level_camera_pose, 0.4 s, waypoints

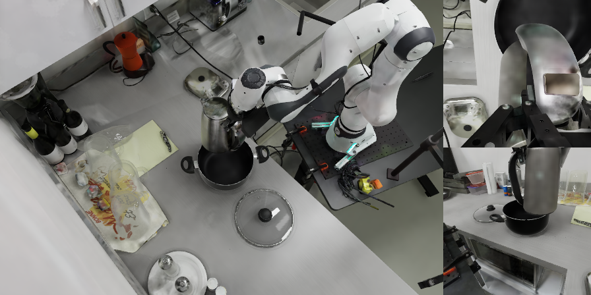R 37 1126 670, -17 98 12, -69 -3 -72, 36. Camera 1447, 0 89 45, 100 0 0
R509782417483598512431497428036

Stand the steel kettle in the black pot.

R513780401487598516423500436000
